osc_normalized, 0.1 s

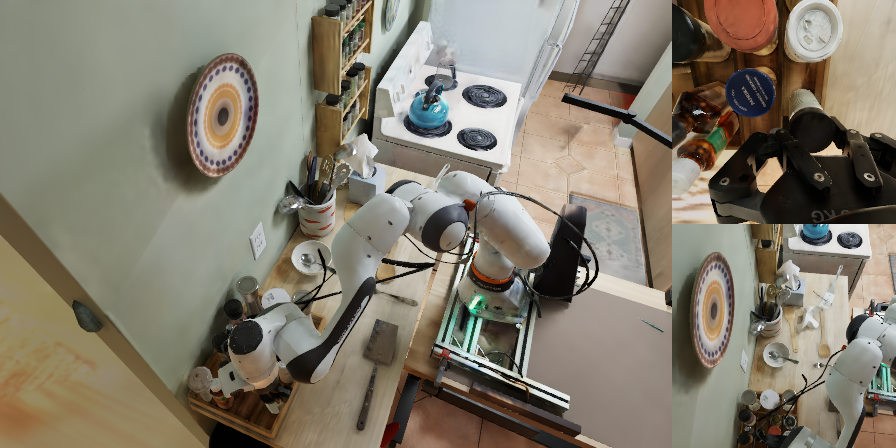R 436 585 111, -1 -2 -100, -100 -6 1, 51. Camera 134 843 1193, 27 -60 -75, -91 -42 0

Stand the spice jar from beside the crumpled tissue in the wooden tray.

[0.000, 0.000, 0.000, 0.000, 0.000, 0.000, 0.75]
